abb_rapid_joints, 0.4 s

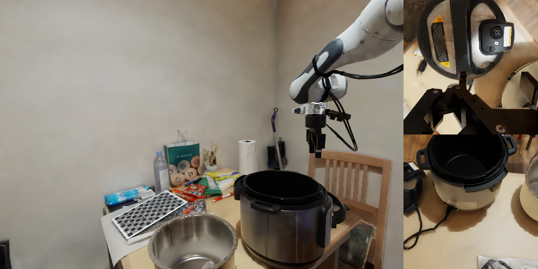R joints -25 25 -11 -95 6 121 -81, 552 -386 280, 0 -2 -100, -70 71 -2, 67. Camera 150 453 515, 82 -55 -15, -57 -82 -6
MoveAbsJ [-25.0,25.4,-11.5,-95.2,5.7,121.2,-81.4], vmax, fine, tool0;
g_MoveTo 66.5;

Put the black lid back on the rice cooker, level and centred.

MoveAbsJ [-29.7,42.1,-9.0,-85.8,9.9,128.6,-88.3], vmax, fine, tool0;
g_MoveTo 65.9;
